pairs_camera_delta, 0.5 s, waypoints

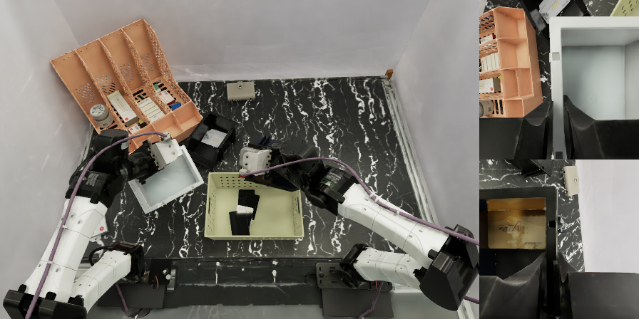R 92 -30 884, -48 -38 79, 12 -92 -37, 8. L -218 3 897, 49 -24 84, 48 88 -3, 8. Camera 984, -4 -51 -86

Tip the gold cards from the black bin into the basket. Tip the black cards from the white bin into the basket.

R: position x=-41 y=+16 z=-4 rotation rx=+28.4 ry=-3.6 rz=-20.5 grip=-8 | L: position x=-43 y=+27 z=+53 rotation rx=-22.5 ry=+9.0 rz=-29.5 grip=-8
